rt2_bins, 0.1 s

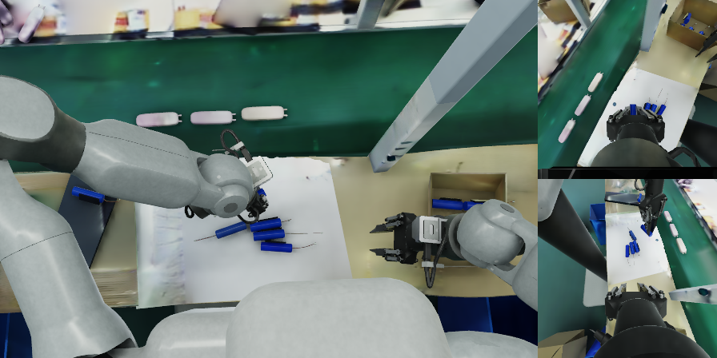R 195 -203 122, 4 43 -90, 100 -9 0, 34. L 304 15 89, 13 -22 -97, -87 -48 0, 19. Camera 113 7 1321, 18 -1 -98, -4 -100 0

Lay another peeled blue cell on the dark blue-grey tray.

0 128 128 128 128 128 128 155 129 129 130 128 128 128 255
